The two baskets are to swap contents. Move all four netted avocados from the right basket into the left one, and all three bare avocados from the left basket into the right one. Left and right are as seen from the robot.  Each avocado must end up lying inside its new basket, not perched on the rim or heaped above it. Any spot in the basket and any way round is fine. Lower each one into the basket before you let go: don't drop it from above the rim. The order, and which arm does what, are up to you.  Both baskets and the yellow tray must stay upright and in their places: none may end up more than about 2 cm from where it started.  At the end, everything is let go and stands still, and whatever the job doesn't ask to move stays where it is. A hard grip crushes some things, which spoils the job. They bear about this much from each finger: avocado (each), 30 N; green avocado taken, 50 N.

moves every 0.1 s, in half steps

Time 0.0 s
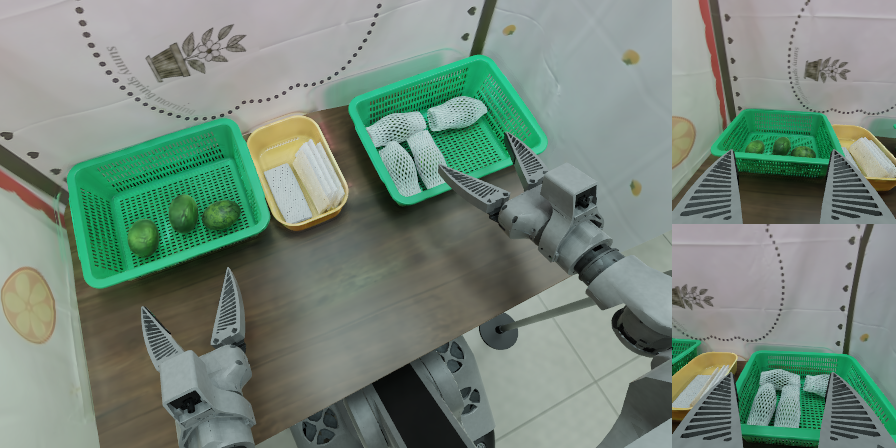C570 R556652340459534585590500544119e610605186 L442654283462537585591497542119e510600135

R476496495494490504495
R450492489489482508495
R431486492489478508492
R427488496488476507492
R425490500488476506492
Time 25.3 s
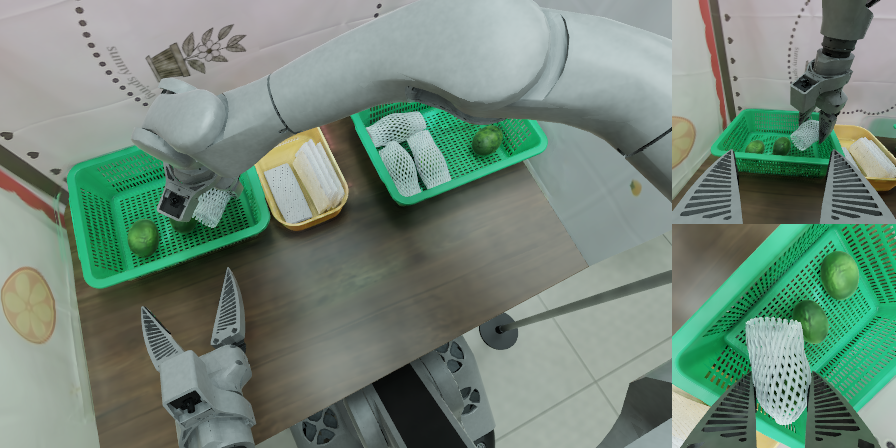C570 R442685340486596526411477538071e534580315 L442654283462537585591497542119e510600135

R491552482497496501500e498556486
R499548479
R500542487
R498540490
R498536490
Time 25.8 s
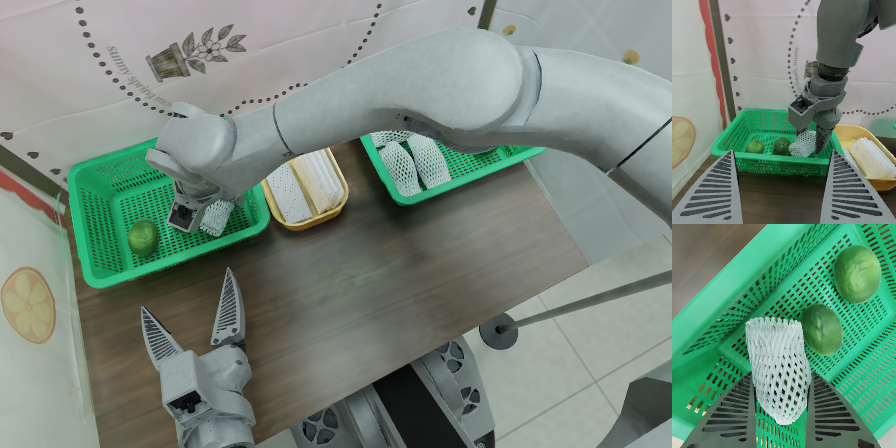C570 R441694339486596525410477538071e534589313 L442654283462537585591497542119e510600135

R498530490e500536487
R496524489e500534487
R502524486
R501520489
R497516492
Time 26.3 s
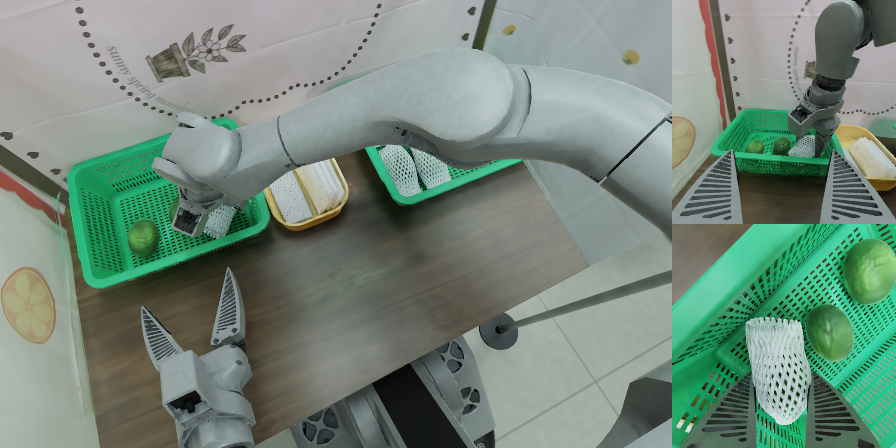C570 R441698339486596525410477538071e534594311 L442654283462537585591497542119e510600135

R495516491
R496518489
R498514490500500500514
R497508492500500500514e501516494
R499506493500500500509e503514495
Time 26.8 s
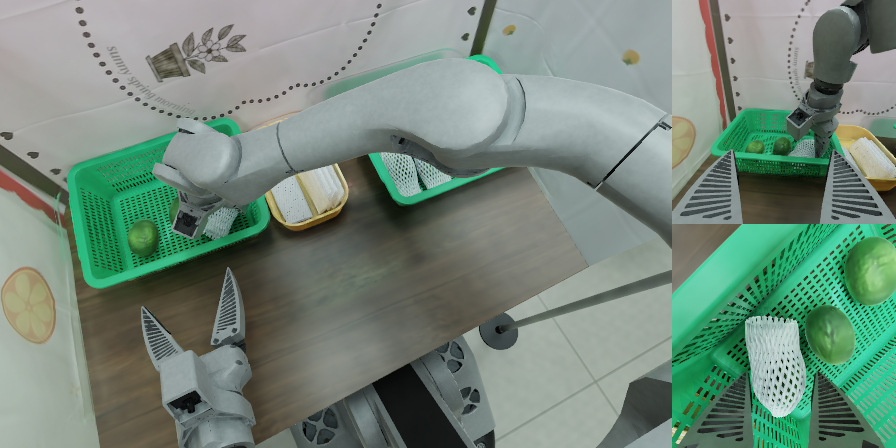C570 R441700339486596526410477537083e534596310 L442654283462537585591497542119e510600135

R502508490
R502506492
R500504491
R500504491
R498502495
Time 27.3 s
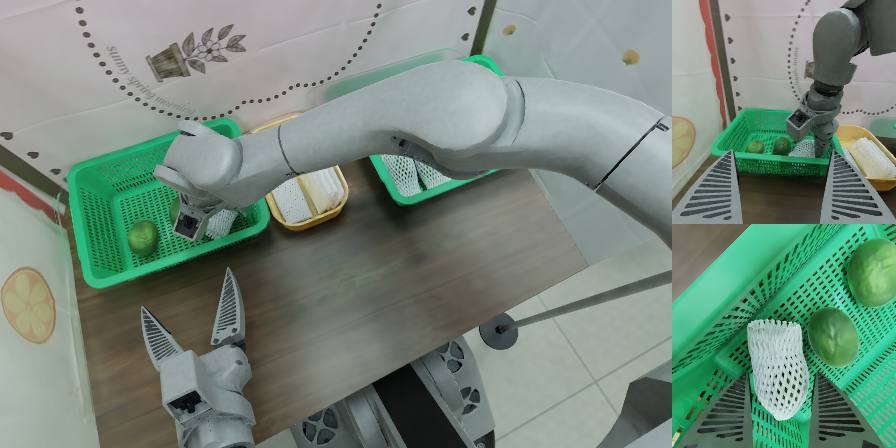C570 R441701338486596525410477538083e534596310 L442654283462537585591497542119e510600135

hold
hold
hold
hold
R504470491
R510440487
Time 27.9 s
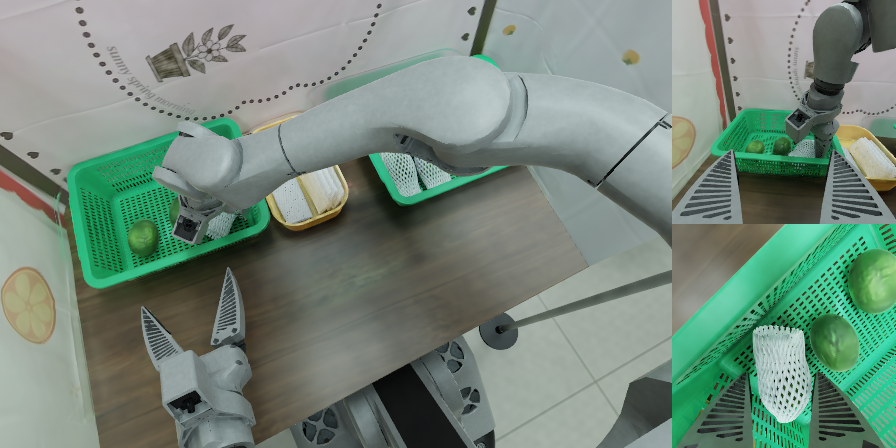C570 R442698335486596524410478538083e535594311 L442654283462537585591497542119e510600135

R517402497
R520382501
R529378490502500501500
R540384481500500500500
R547414476497500501500
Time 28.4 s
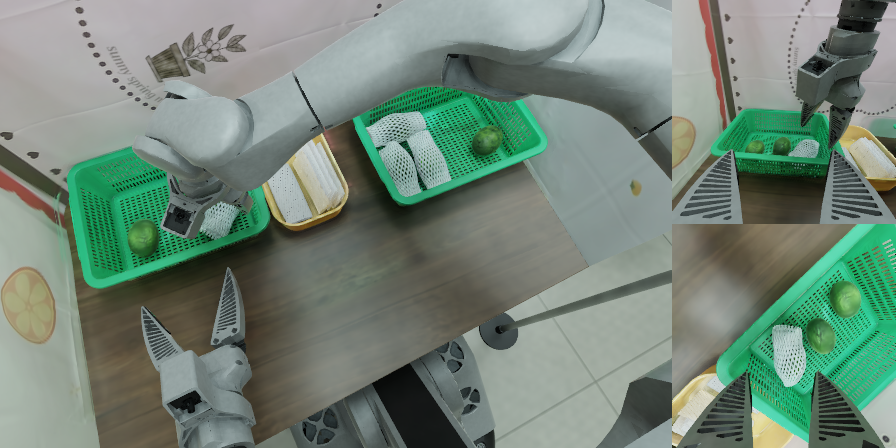C570 R448675329487597522410479537083e540578321 L442654283462537585591497542119e510600135

R547438476497500501500
R552460469496502500500
R554468466493502501500
R557478465493500501500
R555482464493500501500e539470521
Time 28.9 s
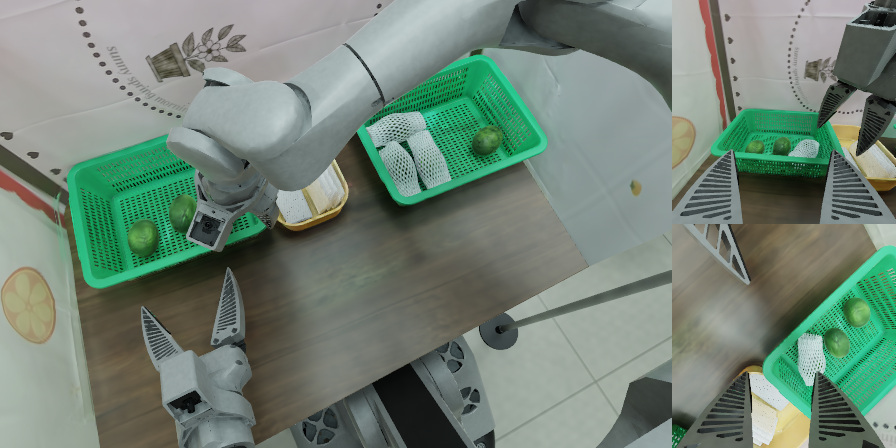C570 R462666317486598515409481538083e550571328 L442654283462537585591497542119e510600135

R556484462493500501500e537472520
R553482468494500499500
R553484463493500501500
R554486461493500501500
R556490460491500500500
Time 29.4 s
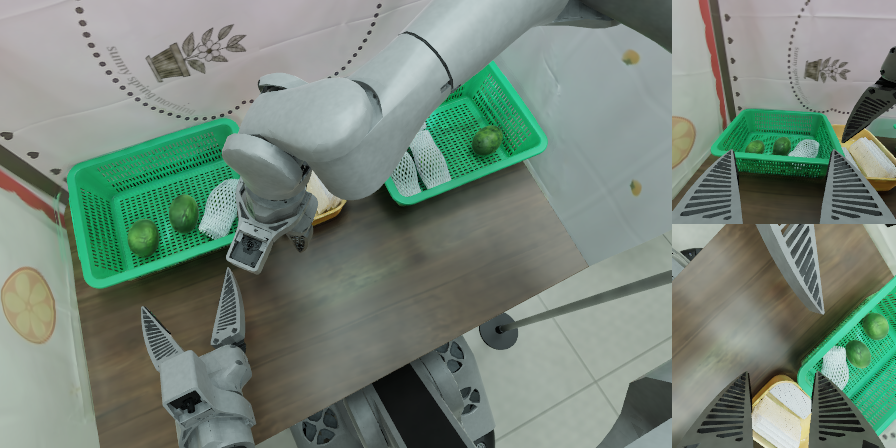C570 R474663307486599508409484538083e558568332 L442654283462537585591497542119e510600135

R557492459491500500500
R556492456491500500500
R556492456491500500500
R556492456489500499500
R558494457489500499500e536498508
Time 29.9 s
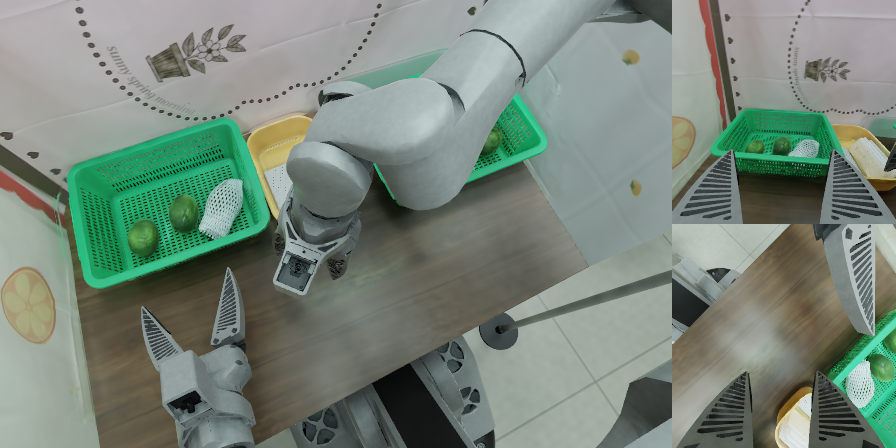C570 R489660293486599498408488538083e567570335 L442654283462537585591497542119e510600135

R556494456491500500500e534496507
R554488461493500501500
R554488461493500501500
R556494456491500500500
R557494454491500500500
